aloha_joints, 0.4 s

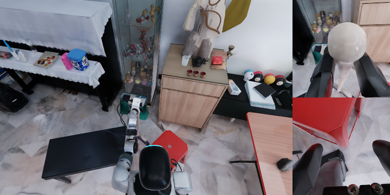R joints -1 0 -14 57 9 -5 2, 155 -208 554, 49 -14 -86, -35 -93 -4, 69. L joints -74 -1 22 36 24 47 -15, 508 78 972, 90 -18 -39, -21 -98 -4, 20. Camera -123 20 1797, 64 0 -77, 0 -100 0
[-1.293, -0.010, 0.377, 0.636, 0.417, 0.814, -0.261, 0.29, -0.014, -0.007, -0.248, 0.998, 0.163, -0.090, 0.035, 1.00]

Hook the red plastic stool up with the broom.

[-1.295, -0.067, 0.397, 0.638, 0.419, 0.802, -0.167, 0.00, 0.055, -0.001, -0.182, 0.757, 0.125, 0.017, 0.035, 1.00]
